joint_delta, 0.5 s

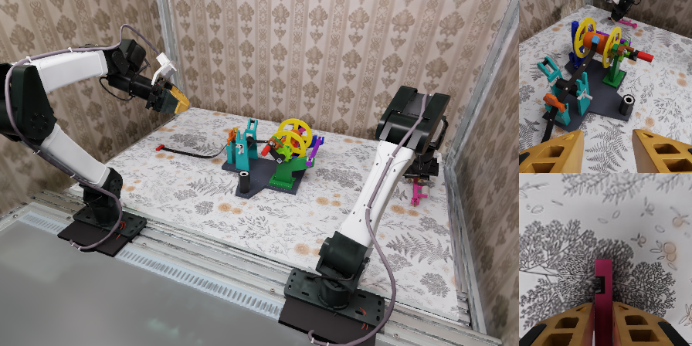R joints -18 131 96 -26 -2 -19, 518 -466 17, 46 -13 -88, -1 -99 14, 11. L joints 5 62 59 -53 58 46, 250 190 266, 38 -81 -45, -87 -47 10, 35. Camera -405 -304 598, 76 31 -58, 38 -92 0

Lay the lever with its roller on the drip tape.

R521381526383524477489 L579514582356508565501
